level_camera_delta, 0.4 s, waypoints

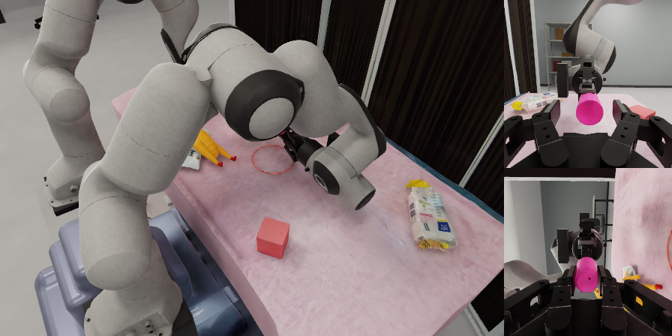R 87 660 833, -56 0 83, 0 100 1, 26. L 61 658 871, 56 -2 -83, -83 -1 -56, 63. Camera 843, 0 70 71, 100 0 0

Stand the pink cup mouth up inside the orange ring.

R500499499499500500475 L502504497502500500442
